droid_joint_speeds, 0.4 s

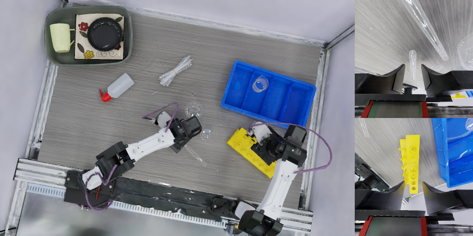R joints -17 85 76 -76 -20 -76, 258 -355 158, 17 30 -94, 87 -50 0, 53. L joints -52 122 91 -58 0 -108, 231 -40 26, 0 0 -100, 83 -55 1, 48. Camera 147 -22 1526, 12 1 -99, 18 -98 1

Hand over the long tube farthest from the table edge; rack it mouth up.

[0.00, 0.00, 0.00, 0.00, 0.00, 0.00, 0.38, 0.00, 0.00, -0.01, 0.01, 0.00, 0.00, 0.45]
